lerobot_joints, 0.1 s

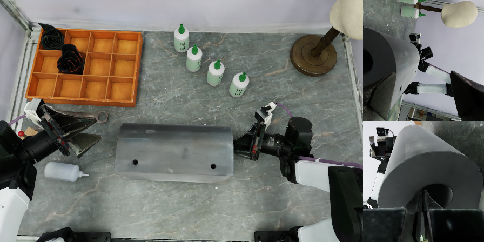R joints 1 103 26 42 -68 65, 274 -134 89, 29 93 -21, -20 -15 -97, 0. L joints 18 69 34 1 64 -64, 296 228 208, 63 -74 -23, 22 -11 97, 81. Camera 116 2 866, 29 0 -96, -1 -100 0
{"right_j1.pos": 0.6, "right_j2.pos": 102.6, "right_j3.pos": 25.7, "right_j4.pos": 42.3, "right_j5.pos": -68.0, "right_j6.pos": 65.1, "right_grip.pos": 0, "left_j1.pos": 18.3, "left_j2.pos": 68.6, "left_j3.pos": 33.8, "left_j4.pos": 0.8, "left_j5.pos": 63.9, "left_j6.pos": -64.0, "left_grip.pos": 96}

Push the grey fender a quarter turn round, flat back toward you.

{"right_j1.pos": 1.8, "right_j2.pos": 103.6, "right_j3.pos": 29.9, "right_j4.pos": 50.0, "right_j5.pos": -70.2, "right_j6.pos": 68.8, "right_grip.pos": 0, "left_j1.pos": 18.3, "left_j2.pos": 68.6, "left_j3.pos": 33.8, "left_j4.pos": 0.8, "left_j5.pos": 63.9, "left_j6.pos": -64.0, "left_grip.pos": 97}
